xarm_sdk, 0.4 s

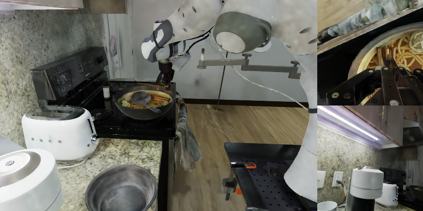R 459 -504 150, -9 -26 -96, 46 84 -27, 7. Camera 462 489 491, 4 -91 -41, -100 -5 0
arm.set_servo_cartesian([459.4, -503.7, 149.6, -164.2, 2.6, 152.0])
arm.set_gripper_position(64)

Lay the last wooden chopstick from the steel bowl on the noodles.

arm.set_servo_cartesian([469.8, -521.0, 114.5, -162.5, 2.1, 154.8])
arm.set_gripper_position(0)
